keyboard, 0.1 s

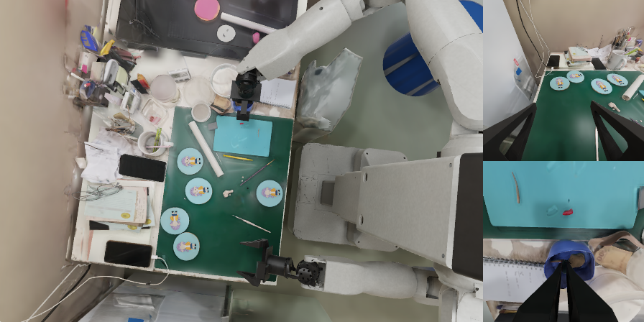R 18 1187 291, -1 99 -14, -99 1 12, 8. L 4 1062 -247, -94 32 12, 13 -1 99, 89. Camera 1214, 0 100 6, 100 0 0

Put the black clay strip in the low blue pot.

R> x3
